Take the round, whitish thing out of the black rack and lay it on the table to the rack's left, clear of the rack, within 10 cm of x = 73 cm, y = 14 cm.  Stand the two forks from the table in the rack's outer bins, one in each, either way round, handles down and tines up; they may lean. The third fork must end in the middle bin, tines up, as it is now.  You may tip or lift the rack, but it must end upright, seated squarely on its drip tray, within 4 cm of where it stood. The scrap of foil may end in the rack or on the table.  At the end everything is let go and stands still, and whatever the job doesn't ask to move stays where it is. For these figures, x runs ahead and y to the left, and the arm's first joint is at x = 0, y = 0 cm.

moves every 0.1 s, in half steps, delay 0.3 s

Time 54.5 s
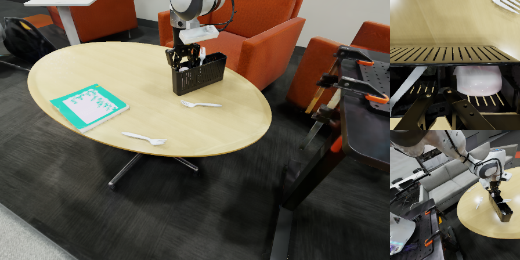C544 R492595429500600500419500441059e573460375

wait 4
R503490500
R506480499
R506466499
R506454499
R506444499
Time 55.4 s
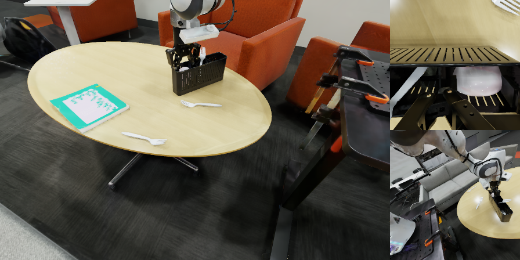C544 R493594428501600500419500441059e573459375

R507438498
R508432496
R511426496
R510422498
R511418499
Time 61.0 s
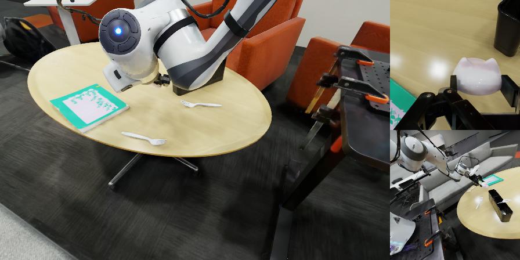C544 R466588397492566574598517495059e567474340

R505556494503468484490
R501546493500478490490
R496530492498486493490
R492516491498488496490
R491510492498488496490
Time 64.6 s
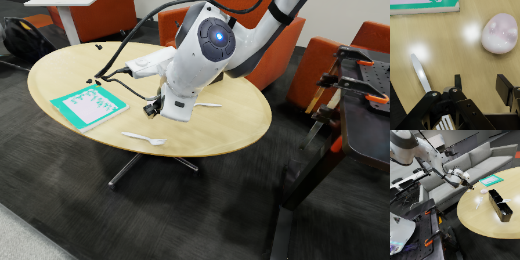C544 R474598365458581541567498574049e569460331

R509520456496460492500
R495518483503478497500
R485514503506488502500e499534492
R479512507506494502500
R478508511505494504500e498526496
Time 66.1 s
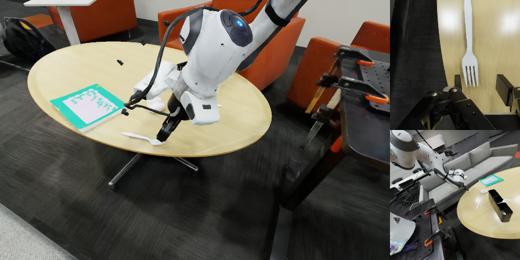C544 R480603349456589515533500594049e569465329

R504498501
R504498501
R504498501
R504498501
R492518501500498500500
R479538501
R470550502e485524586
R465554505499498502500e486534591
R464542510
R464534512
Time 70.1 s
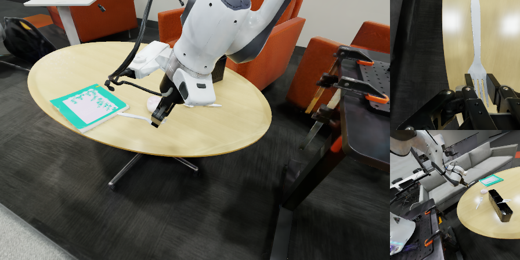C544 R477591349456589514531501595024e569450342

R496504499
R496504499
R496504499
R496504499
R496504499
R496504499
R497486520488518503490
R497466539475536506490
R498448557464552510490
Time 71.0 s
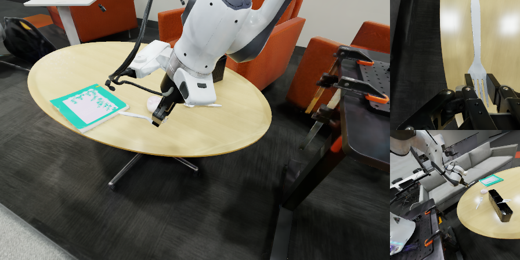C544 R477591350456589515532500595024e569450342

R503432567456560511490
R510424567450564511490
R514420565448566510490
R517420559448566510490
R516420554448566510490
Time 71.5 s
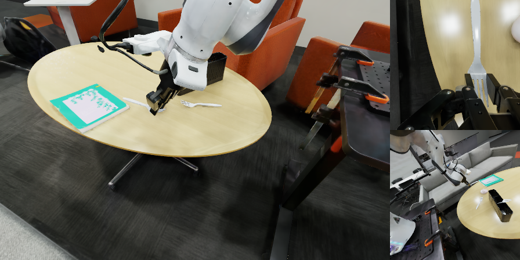C544 R475586359455588513554515583024e570447348

R517420552447566512490
R517422552447566512490
R517424552448566510490
R516426554448566510490
R515430555450566511490
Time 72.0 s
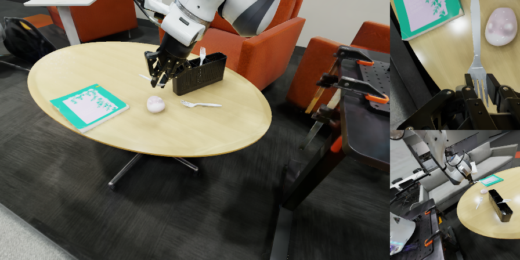C544 R475574373453588508580539545024e575439364

R515432558451566510490
R515436558453566511490
R512438558452566512490
R512442561452566512490
R511444560452566512490
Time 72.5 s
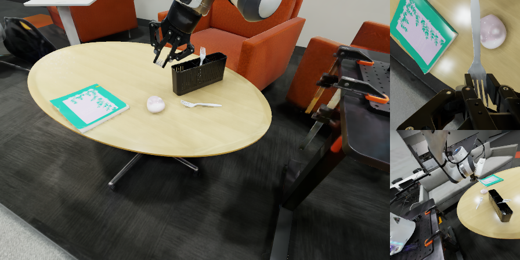C544 R475563385449586503586551495024e582433378

R511446563452566512490
R510448564453566514490
R510450564453568514490
R510452564454568512490
R510456564454566512490
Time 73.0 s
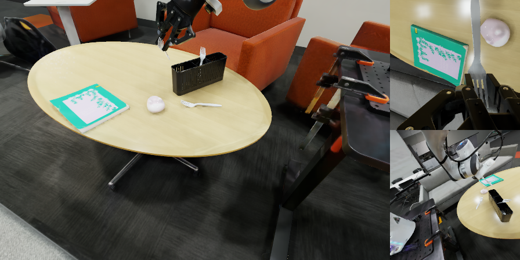C544 R476556398444583501569548446024e589431388

R510456564454566512490
R510456567453566514490
R511458570453568514490
R511462570456566513490
R509466569456566513490
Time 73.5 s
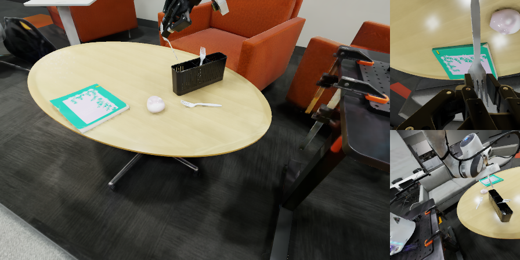C544 R476550411439579504535531412024e594430394

R507478555463554511490
R506490543471542510490
R505516529481528508490
R502542522488518506490
R503568515493512505490
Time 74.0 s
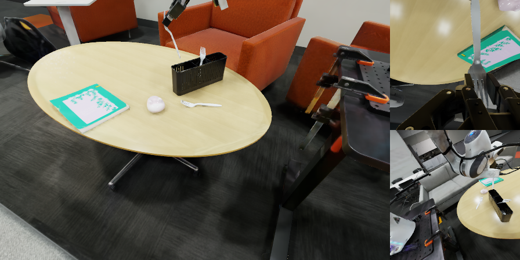C544 R477547423437577508496507400024e597430397

R499586517496508505490
R499596520501506506490
R498600519502504507490
R496596517503502505490
R495590519506500505490
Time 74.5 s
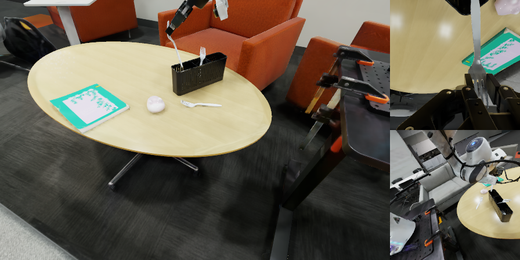C544 R479556424437577508487499401024e596436399

R494570521506500505490
R494554521509498505490
R495536519509498505490
R497526520507498503490
R497514520507498503490
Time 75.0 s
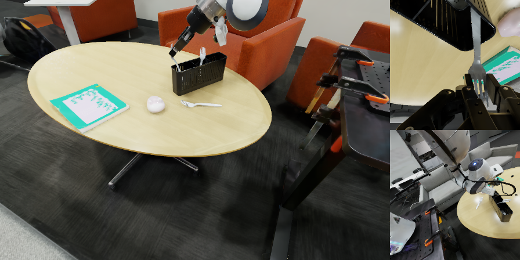C544 R481573423437577507485497401024e592448402

R497506520507498503490
R497500520507498503490
R496500517507498503490
R496500517507498503490
R497500516507498503490
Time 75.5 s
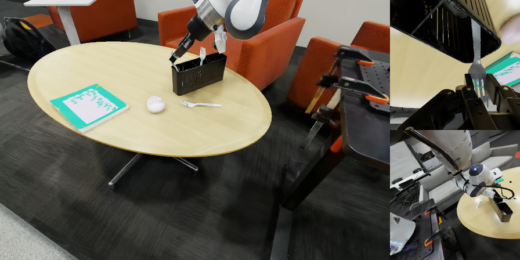C544 R481578423436577507484497401024e591453402

R499500514506498502490
R500500510
R499500507
hold
hold
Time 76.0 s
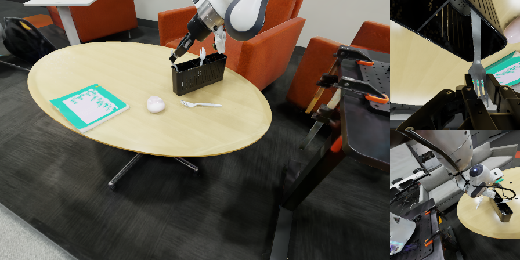C544 R481578425435576509485499401024e591454402

hold
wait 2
R501500498500500500526
R501500498500500500526
R501498498500500500526
R501498498500500500518
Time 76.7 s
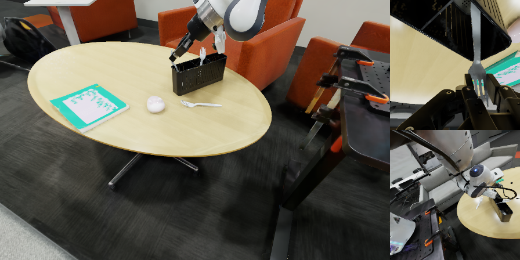C544 R481578426435576509486500401024e591454403

R518474494500500500508
R535450492
R551438484499500494500
R565430480499500492500
R565444473498498483500
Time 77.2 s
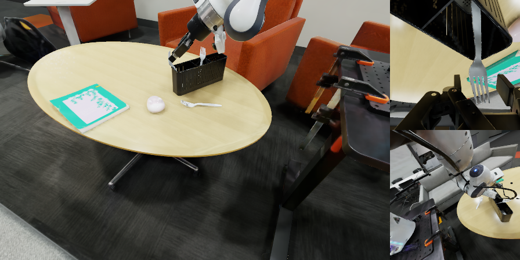C544 R481577426434575510485500401050e591453402

R564462464499498479500
R565500442500496462500
R563532422500496449500
R555556403501494434500
R547564394502494430500
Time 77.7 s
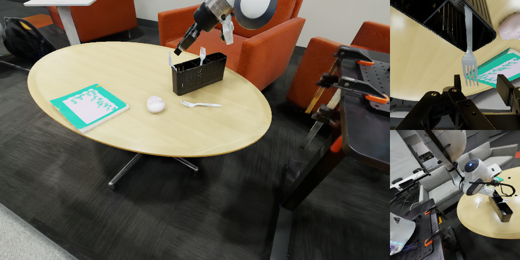C544 R487570423438578509486501401050e592443399

R534568407503496426500
R520570427503498426500
R503574458506498425500
R488584480508498427500
R478592498508500432500
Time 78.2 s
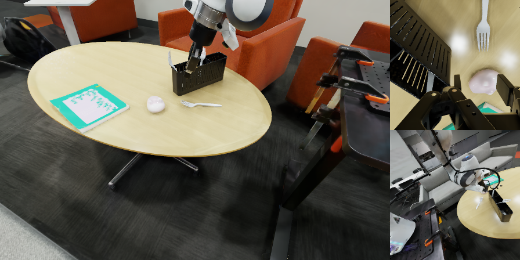C544 R496584404473596507494505400050e581438379

R471598507507500437500
R473580514508502458500
R477556522509502476500
R486534524509504489500
R494514523508506493500
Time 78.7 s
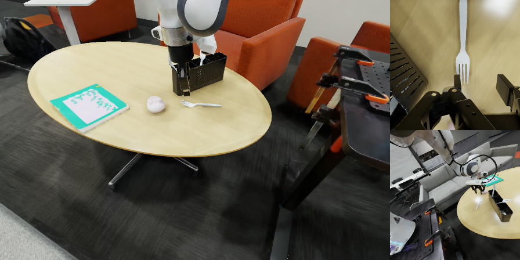C544 R496596395517598507502507400050e571451366

R498500522508506493500
R501494518507506495500
R503496515507504495500
R505500509
R506504502
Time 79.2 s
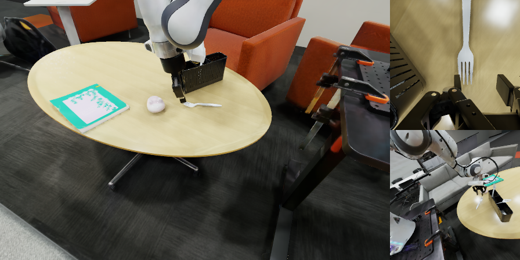C544 R493602397523597509502508400050e569463366

R504506501
R503504500
R501500498
hold
hold
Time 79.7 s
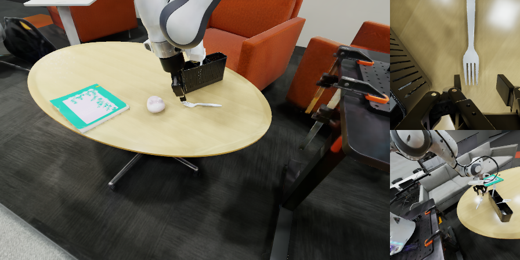C544 R494602399525596511501511401050e569465366

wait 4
R506520505504498501500
R511542509510498500500
R515556510510498500500
R512564507507498503500
R508556506
R501546508
R497532507
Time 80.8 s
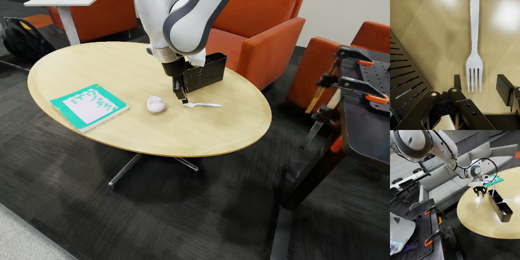C544 R496606399526596514502514401050e569467365

R494522508
R491516505
R492512504
R492510504
R493510502
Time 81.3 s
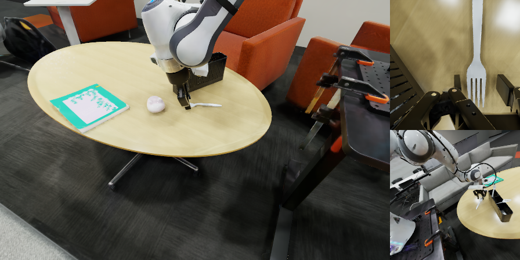C544 R498612400525595516503516401050e569471364

R493510502500500503460
R495510503500500503460
R496508502499500502460
R497504503499500502463
R500504503500500500474
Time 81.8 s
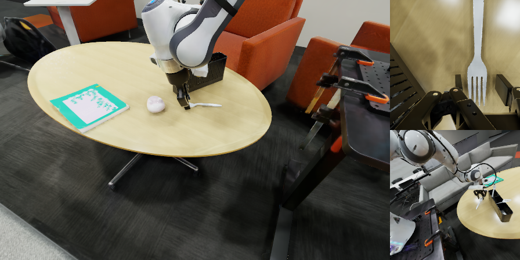C544 R497612400525596516503516401042e569471364

R502502501500500500476
R503482497500500500476
R506462492498500499476
R508426486
R515392478
R520370472
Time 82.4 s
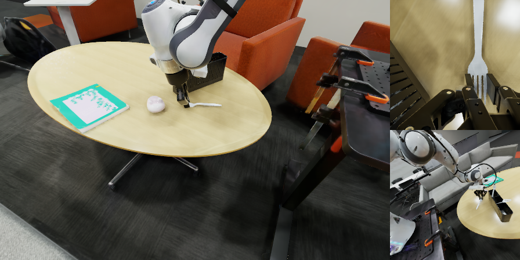C544 R496613401524596516503516401024e569471364

R528362466
R533392465
R538426466
R541456471498500493490
R537474476
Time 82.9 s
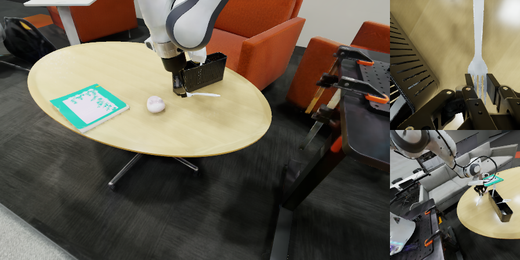C544 R494599400522596517502517401024e569461364

R532480479
R524482483
R518486487
R515492491
R510498498
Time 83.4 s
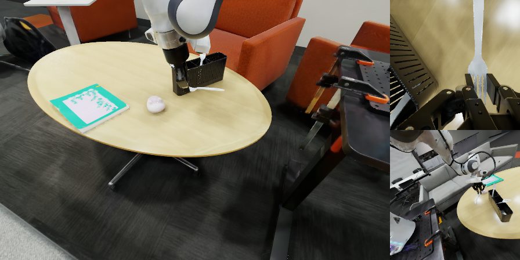C544 R497593398523596516503516401024e570453363

R504504501
R499506502
R496506502
R495504503
R495504503
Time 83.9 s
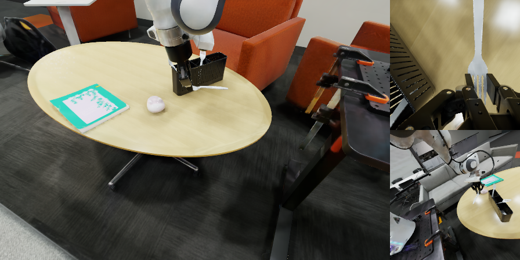C544 R499591396525596516503516401024e571449362

R495504503
R495504503
R495504503
R495504503
R495504503
R496504502
R497506503
R499504502
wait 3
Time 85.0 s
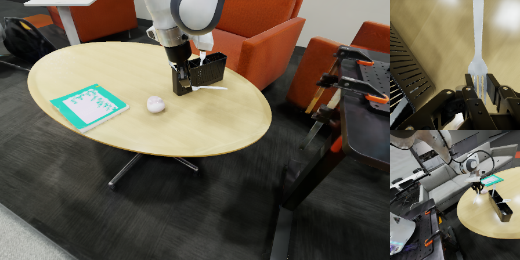C544 R498591397524596516503516401024e571450362

hold
hold
R513482526508516512490
R524464553517532521490
R540442581526546531490
R558422597532556536490
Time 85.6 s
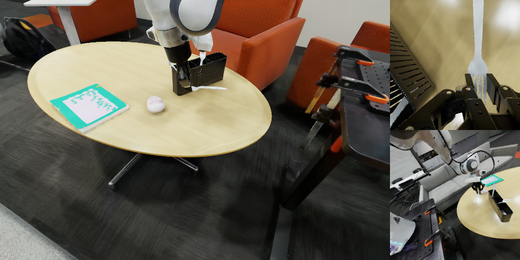C544 R498592397524596516502516401024e571450362

R568408598536560539490
R571402590534562540490
R573400584534562540490
R573402582533562542490
R572404583533564542490
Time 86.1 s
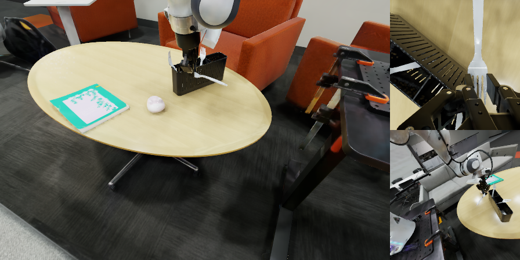C544 R502585415512595527468530410024e573442361

R569408583535564543490
R566408587533564545490
R564410587533564545490
R560412592535564546490
R556414596535562546490
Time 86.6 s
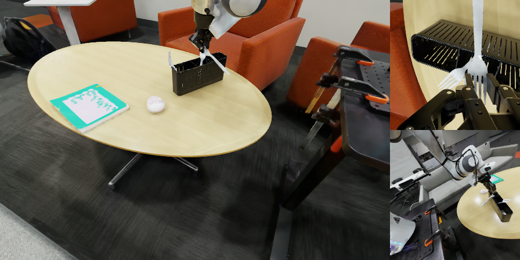C544 R513570435504588546429535439024e575434351

R552416601538562546490
R550416604538560546490
R544422599537556543490
R537428591537552540490
R527450568529538531490
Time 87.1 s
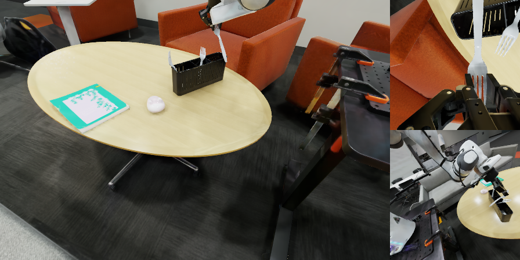C544 R524555452506578562404522481024e574436340

R515468548522526523490
R503498528516516515490
R495518519511510512490
R490544510508504509490
R488564503507502508490
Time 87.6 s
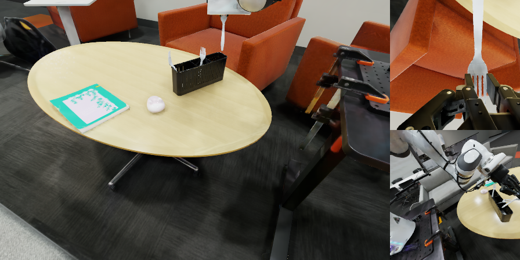C544 R532548466512568572401505511023e571445335

R487582497505500507490
R486590499502498507490
R486588502502498507490
R485584506501498508490
R484562507502498510490
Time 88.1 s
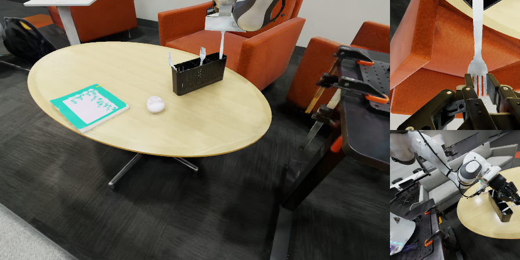C544 R533560465514566574401504516023e569456333

R484544507502498510490
R483526505501498508490
R485516503501498508490
R483504505498498509490
R483502502498498509490
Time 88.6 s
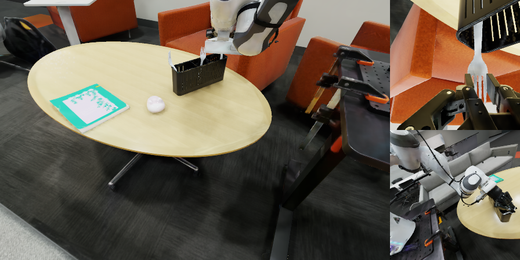C544 R534576463515565574401504516023e568468334

R484502500498498509490
R484502500498498509490
R484502500498498509490
R484502500498498509490
R487500500499498507490
R490500500
R496496502
